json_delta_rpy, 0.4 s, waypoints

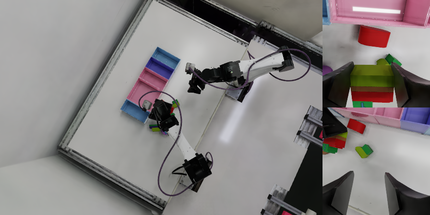R 258 -92 205, 65 38 -66, 24 -92 -30, 53. L 333 77 97, 44 -25 -86, 9 -95 32, 63. Camera 276 203 1336, 6 -10 -99, -88 -48 0

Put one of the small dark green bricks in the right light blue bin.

{"right": {"position": {"x": 0.0, "y": 0.0, "z": 0.1}, "rotation": {"roll": 0.0, "pitch": -0.1, "yaw": -0.2}, "grip": 0.59}, "left": {"position": {"x": -1.7, "y": -16.3, "z": 35.4}, "rotation": {"roll": -17.6, "pitch": 8.2, "yaw": 13.1}, "grip": 0.59}}
